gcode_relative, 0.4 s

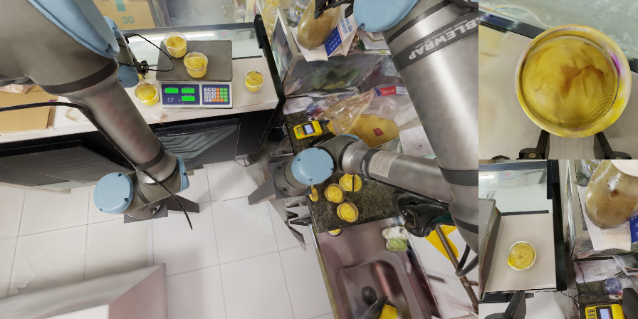R 377 -365 420, 48 -1 -88, 0 -100 1, 88. L 575 326 34, 31 11 -95, 34 -94 0, 44. Camera -113 -3 746, 29 -12 -95, -15 -99 7

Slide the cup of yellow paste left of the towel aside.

T2 G91 G1 X14.8 Y5.8 Z-5.4 A2.0 B-5.5 C0.0 S43.8
